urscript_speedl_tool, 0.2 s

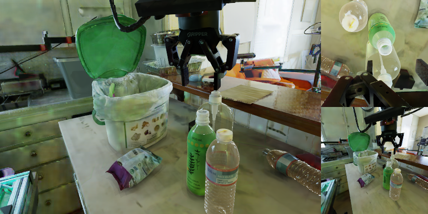R 80 98 409, 9 98 16, -82 -2 57, 68. Camera 368, -1 34 94, 100 4 0

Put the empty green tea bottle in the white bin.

speedl(in_tool([-0.002, -0.001, 0.001, 0.01, -0.01, 0.01]), a=5)
rq_move(59)
